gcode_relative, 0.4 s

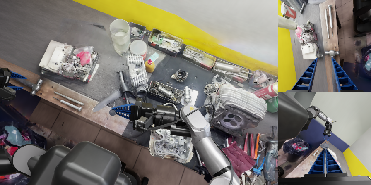R 283 15 240, -29 96 -3, 76 24 60, 4. L 240 476 136, 43 -34 -84, -87 9 -48, 45. Camera 182 -132 1004, 26 11 -96, 41 -91 0

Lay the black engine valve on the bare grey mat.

T1 G91 G1 X-24.9 Y42.0 Z29.7 A14.7 B-1.7 C5.4 S0.0
T2 G91 G1 X0.0 Y0.0 Z0.0 A0.0 B0.0 C0.0 S46.0
